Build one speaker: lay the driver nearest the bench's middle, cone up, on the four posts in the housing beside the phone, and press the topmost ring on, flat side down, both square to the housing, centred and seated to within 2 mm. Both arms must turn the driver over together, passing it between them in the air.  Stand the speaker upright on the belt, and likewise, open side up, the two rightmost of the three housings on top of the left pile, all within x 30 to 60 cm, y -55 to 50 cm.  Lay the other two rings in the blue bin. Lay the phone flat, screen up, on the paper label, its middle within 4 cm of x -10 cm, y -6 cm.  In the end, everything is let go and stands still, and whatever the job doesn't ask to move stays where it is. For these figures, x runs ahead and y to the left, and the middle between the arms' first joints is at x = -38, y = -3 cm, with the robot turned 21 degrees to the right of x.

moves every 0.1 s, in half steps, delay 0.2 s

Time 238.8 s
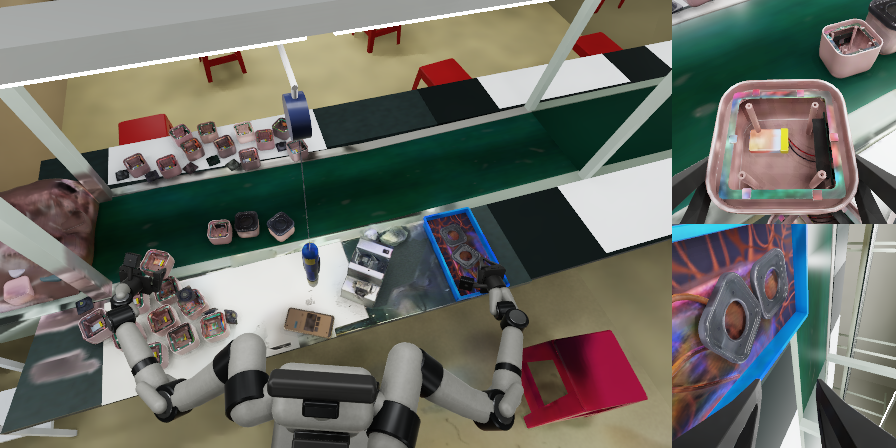C559 R628789387494542590496409542036e596747269 L349791383517553583598503478083e402756276

L502508524502492500490
L502512526502488500490
L508516532502488498490
L508516532502490498490
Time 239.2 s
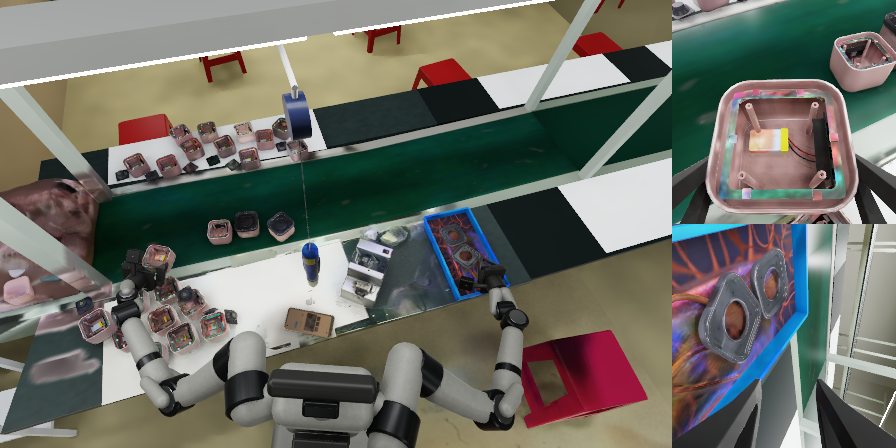C559 R628789387494542590496409542036e596747269 L349792388512551585599502484083e403757279

L506512532502488498490
L504510532500488500490
L506512532500488500490
L504510524502492500490
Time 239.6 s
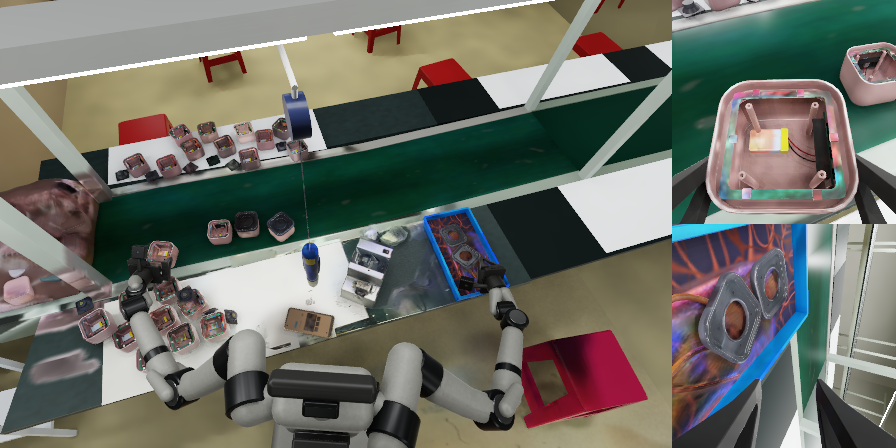C559 R628789387494542590496409542036e596747269 L350794393507550586600501492083e405758283

L505512520500492500490
L508518524498490500490
L514516529500490498490
L512516529500488498490
